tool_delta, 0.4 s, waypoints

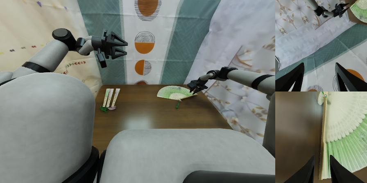R 455 465 440, -12 99 -6, -36 1 93, 24. L -60 119 400, 98 18 9, -20 89 40, 49. Base. Camera 533, 0 72 70, 100 0 0

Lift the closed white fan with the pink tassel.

R600511447487516475501 L503508504499501498501 B500500500
